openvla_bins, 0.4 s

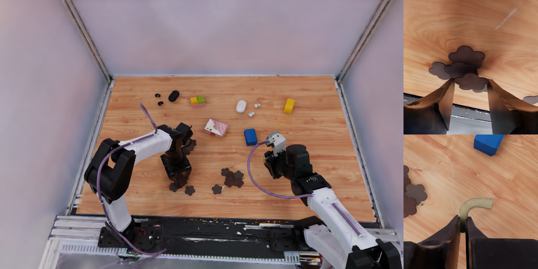R 243 105 945, -37 -28 89, 85 -48 21, 9. L -82 171 1005, 4 57 82, 91 -36 20, 40. Camera 973, -5 -51 -86

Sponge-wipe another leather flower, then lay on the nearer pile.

129 127 128 128 129 127 0 128 128 128 129 129 127 74
